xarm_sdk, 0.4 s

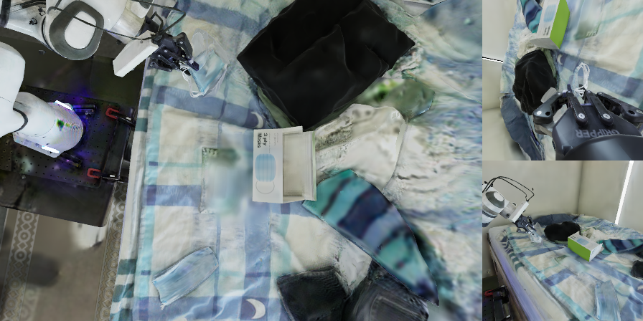R 435 188 180, 68 -12 -72, -71 -34 -61, 24. Camera 632 -142 969, -3 14 -99, 98 19 0
arm.set_servo_cartesian([435.0, 188.1, 179.8, -139.7, -18.3, -79.8])
arm.set_gripper_position(229)

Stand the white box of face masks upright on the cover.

arm.set_servo_cartesian([435.5, 146.9, 250.0, -140.3, -18.8, -79.8])
arm.set_gripper_position(274)
